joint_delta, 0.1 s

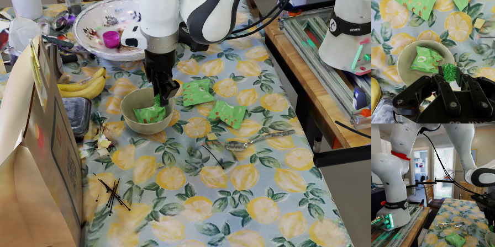R joints 10 25 -6 -129 3 155 -16, 538 32 119, 1 -2 -100, -29 96 -2, 27. Camera 762 1011 998, -20 -69 -70, -96 28 0

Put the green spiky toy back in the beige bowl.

R468538507573513458469473
